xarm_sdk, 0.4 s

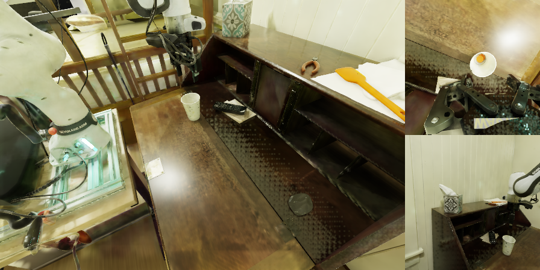R 442 -31 207, 1 -2 -100, -36 93 -2, 88. Camera 238 -633 526, 25 65 -72, 89 -45 -8
arm.set_servo_cartesian([442.1, -30.8, 207.4, -178.8, -0.1, -158.9])
arm.set_gripper_position(850)

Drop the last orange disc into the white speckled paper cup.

arm.set_servo_cartesian([435.6, -23.3, 210.0, -180.4, 0.0, -157.9])
